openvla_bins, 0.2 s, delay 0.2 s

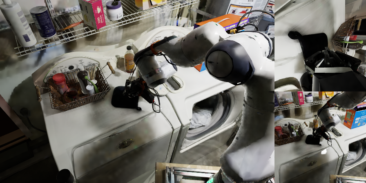R -70 9 1075, -71 39 59, -68 -58 -44, 0. Camera 850, -1 -68 -73

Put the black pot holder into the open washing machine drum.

128 132 132 128 128 128 0
